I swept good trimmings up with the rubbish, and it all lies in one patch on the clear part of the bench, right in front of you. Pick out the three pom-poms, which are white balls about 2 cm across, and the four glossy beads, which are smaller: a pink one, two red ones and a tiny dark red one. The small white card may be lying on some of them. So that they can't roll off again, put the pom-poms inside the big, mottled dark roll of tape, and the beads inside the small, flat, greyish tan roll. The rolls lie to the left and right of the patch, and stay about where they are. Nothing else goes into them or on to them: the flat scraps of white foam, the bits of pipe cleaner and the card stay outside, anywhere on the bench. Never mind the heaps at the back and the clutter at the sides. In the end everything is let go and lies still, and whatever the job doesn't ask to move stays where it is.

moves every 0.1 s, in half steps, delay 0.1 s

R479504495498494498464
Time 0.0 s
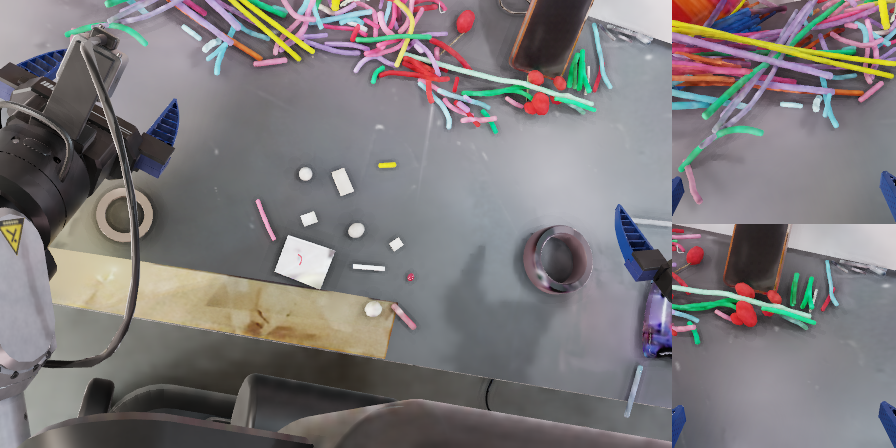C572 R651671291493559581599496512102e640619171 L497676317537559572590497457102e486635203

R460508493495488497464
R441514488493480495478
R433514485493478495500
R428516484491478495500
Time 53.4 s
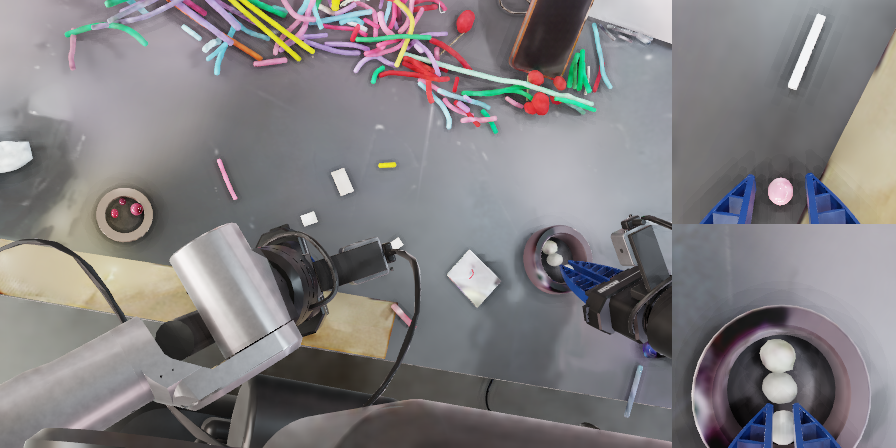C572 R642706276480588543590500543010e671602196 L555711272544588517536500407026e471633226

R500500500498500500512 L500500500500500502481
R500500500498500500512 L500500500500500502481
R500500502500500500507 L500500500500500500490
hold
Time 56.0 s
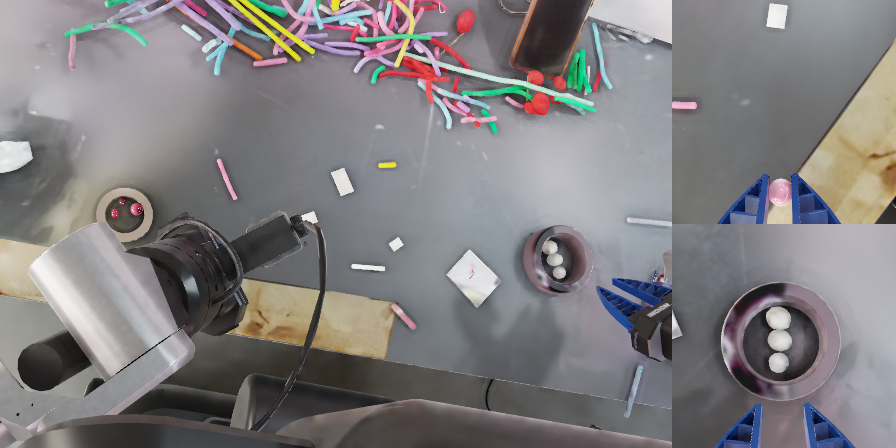C572 R646690268480588542590500543022e677583191 L527695274540588524552499415011e451616217

L429502514500486502500
L429504514500486502500
L431506514500486502500
L430506516500486502500
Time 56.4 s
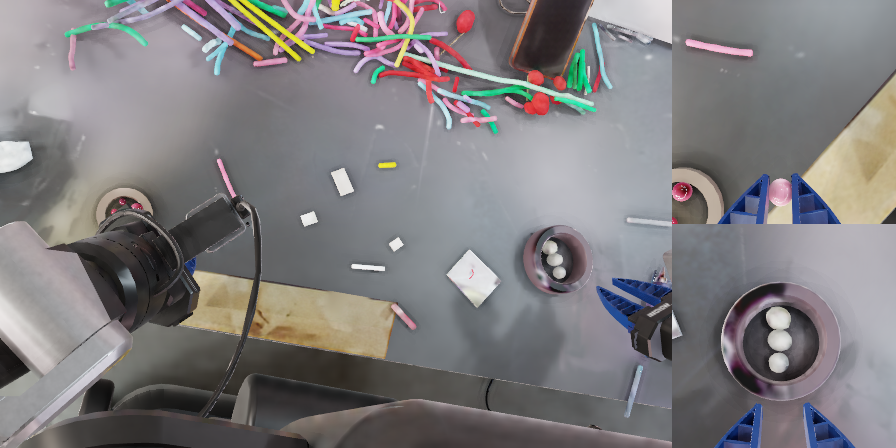C572 R646690268480588542590500543022e677583191 L513695277538588528560499420011e446609213

L457506509500492502500
L461508509500494502500
L461506511500492500500
L457508511500492502500
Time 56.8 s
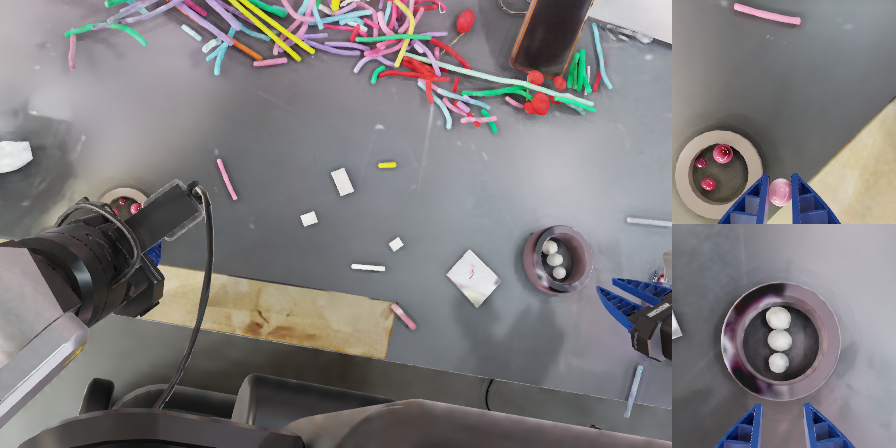C572 R646690268480588542590500543022e677583191 L504696279536588531565500424011e443604212

L473506509
L479510508500496502500
L483512507
L485512509500496500500
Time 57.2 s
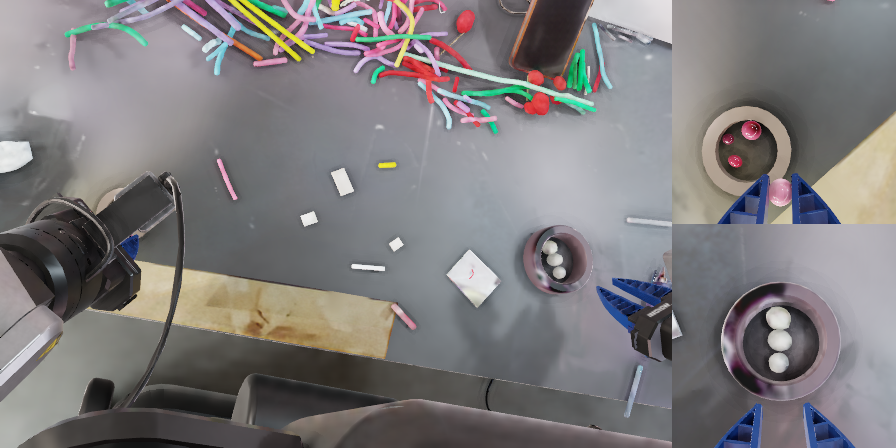C572 R646690268480588542590500543022e677583191 L499698281534588532568500427011e442602213

L489510508
L491508506500498500500
L491506506
L491506506500498500500
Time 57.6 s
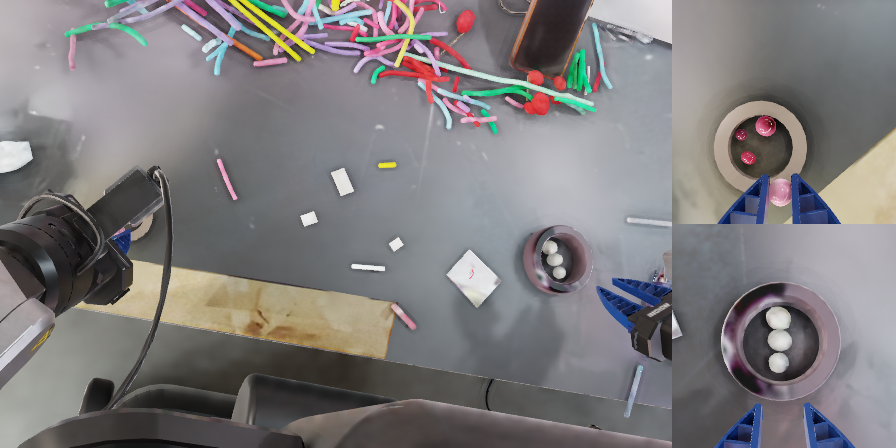C572 R646690268480588542590500543022e677583191 L497700282534588533570500428011e443603213

L491508506
L493508505500496500500
L494504503
hold
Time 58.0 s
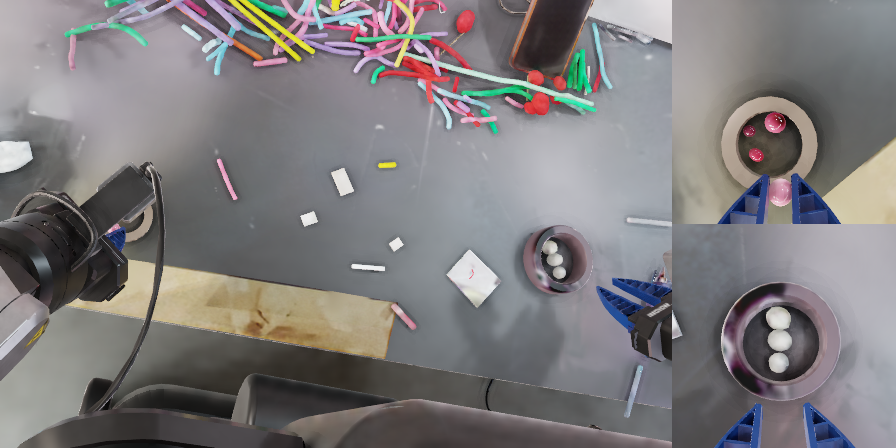C572 R646690268480588542590500543022e677583191 L496701283533588533571499430011e443603214

hold
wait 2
L503518506
L510534512
L517534513
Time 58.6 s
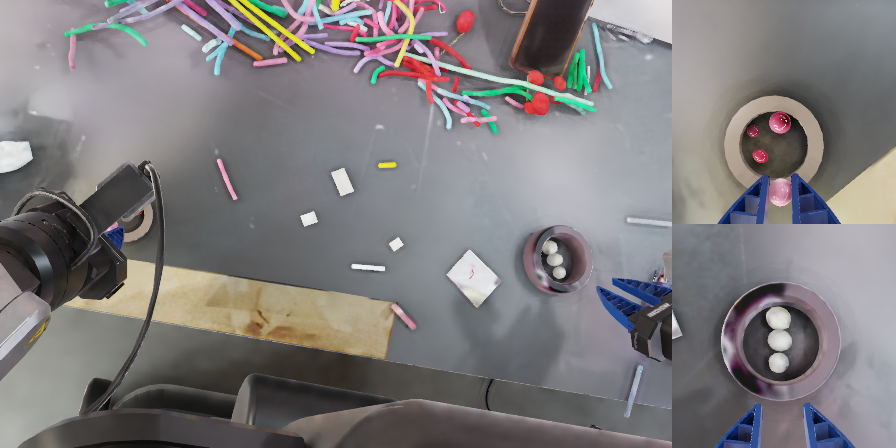C572 R646690268480588542590500543022e677583191 L496703284533588533571500430011e444605214

L515528514
L510520509
L507512507
L505506503500502502514
